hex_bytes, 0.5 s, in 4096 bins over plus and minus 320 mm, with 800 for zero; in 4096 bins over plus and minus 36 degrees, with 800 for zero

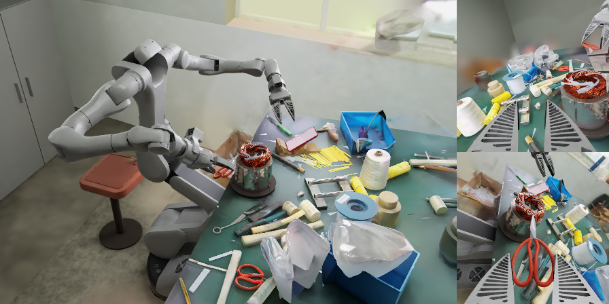R -22 975 1311, 59 68 43, 81 -46 -37, 83. L 266 980 1698, 16 34 -93, -97 23 -9, 51. Camera 1226, 0 56 83, 100 0 0

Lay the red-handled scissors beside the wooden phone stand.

800800800800800800A5A87981D8497E082783B900
